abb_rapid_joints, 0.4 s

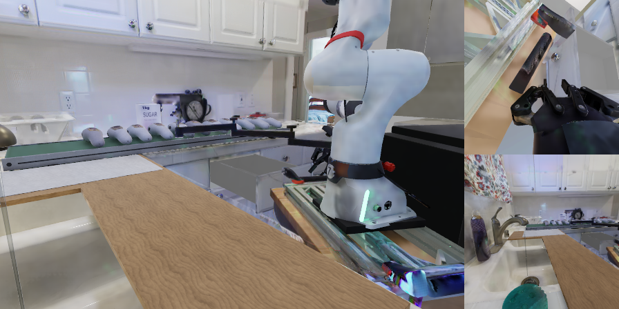R joints -114 23 -6 -143 57 133 -24, -93 -372 -79, 61 -11 -78, 40 -81 42, 44. Camera 400 591 237, -16 -96 -22, -99 17 0
MoveAbsJ [-113.9,22.8,-5.9,-142.9,57.2,132.9,-24.5], vmax, fine, tool0;
g_MoveTo 43.7;

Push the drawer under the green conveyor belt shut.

MoveAbsJ [-112.1,27.4,-3.6,-138.2,59.7,134.0,-23.4], vmax, fine, tool0;
g_MoveTo 44.1;
